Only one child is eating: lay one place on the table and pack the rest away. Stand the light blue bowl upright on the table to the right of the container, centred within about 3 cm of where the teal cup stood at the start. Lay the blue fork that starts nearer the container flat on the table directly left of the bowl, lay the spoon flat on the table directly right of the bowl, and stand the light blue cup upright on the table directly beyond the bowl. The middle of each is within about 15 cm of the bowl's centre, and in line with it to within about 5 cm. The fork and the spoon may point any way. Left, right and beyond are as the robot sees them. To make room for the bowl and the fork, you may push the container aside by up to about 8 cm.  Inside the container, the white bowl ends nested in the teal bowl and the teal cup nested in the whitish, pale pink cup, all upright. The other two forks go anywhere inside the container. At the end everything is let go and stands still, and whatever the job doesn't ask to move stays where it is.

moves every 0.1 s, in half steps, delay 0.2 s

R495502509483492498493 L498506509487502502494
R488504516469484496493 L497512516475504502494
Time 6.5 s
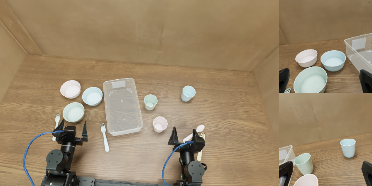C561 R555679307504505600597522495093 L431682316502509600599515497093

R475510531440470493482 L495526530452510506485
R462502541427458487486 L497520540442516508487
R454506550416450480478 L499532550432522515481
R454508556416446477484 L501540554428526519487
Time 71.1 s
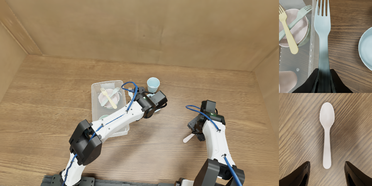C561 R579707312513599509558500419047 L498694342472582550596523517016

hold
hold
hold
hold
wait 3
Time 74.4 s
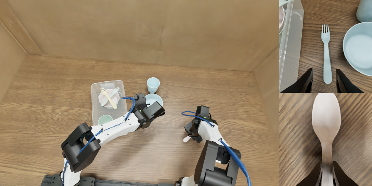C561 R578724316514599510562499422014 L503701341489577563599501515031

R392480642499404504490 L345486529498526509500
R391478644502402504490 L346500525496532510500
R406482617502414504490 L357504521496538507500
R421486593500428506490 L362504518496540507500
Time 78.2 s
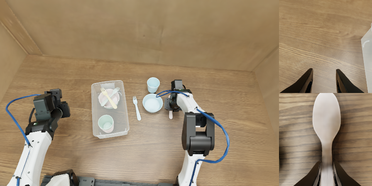C561 R553727353501599517600500492024 L411687338487572569598501519031

R507446477
R512424462507500498500
R529388440524502497500
R545368418538504496500
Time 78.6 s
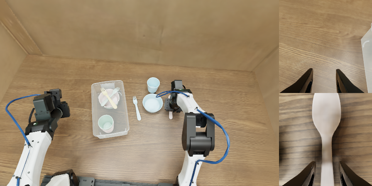C561 R553724350501599515600500492032 L411687338487572569598500519031

R557364407545506494500
R563366406546506495500
R552396426538504496500 L500496503
R540420445531502495500 L499496504
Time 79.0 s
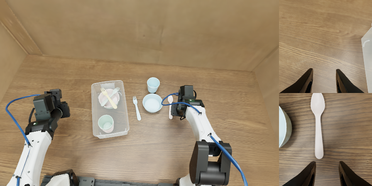C561 R560701336504593536599500489032 L411687338487572568598500519031

R520460467517498499500 L499494504
R508488478507498498500 L499494504
R502504486 L499492504
R502506486 L500494503
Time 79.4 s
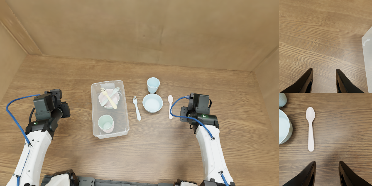C561 R564691331507587548599499488032 L411688338487573568598500519031

R503504487
R502504489
R502500491
R504496495
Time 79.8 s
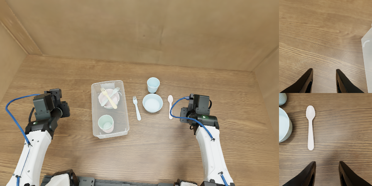C561 R564692330506588547599499489032 L411687338487572568598500519031

R503498497
hold
hold
hold
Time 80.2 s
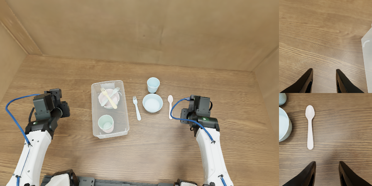C561 R565691329507587548599499489032 L410687338487572568598500519031

hold
hold
hold
hold
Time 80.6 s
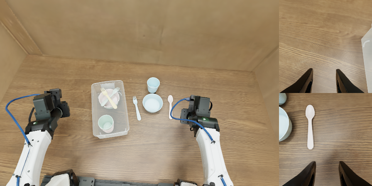C561 R565691329507587548599499489032 L410687338487572568598500519031

hold
hold
hold
hold
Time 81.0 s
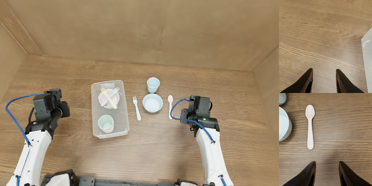C561 R565691329507587548599499489032 L410687338487572568598500519031

hold
hold
hold
hold
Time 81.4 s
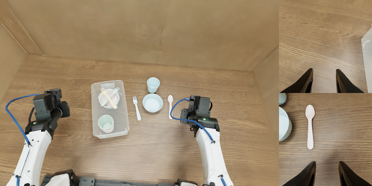C561 R565691329507587548599499489032 L410687338487572568598500519031

done
